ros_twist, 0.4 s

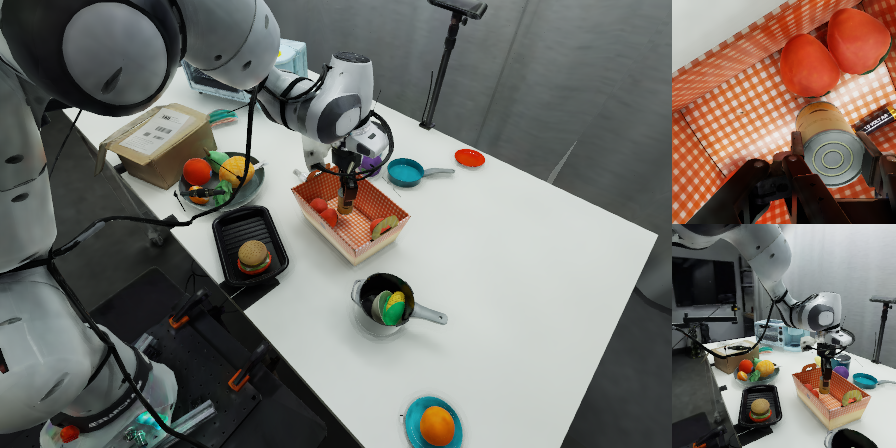R 600 -25 96, -2 0 -100, 68 73 -2, 42. Camera 99 -391 698, 51 41 -75, 62 -78 0

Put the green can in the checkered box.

twist: {linear: {x: 0.000, y: 0.000, z: -0.044}, angular: {x: 0.01, y: -0.01, z: 0.01}}
gripper: {position: 0.002}
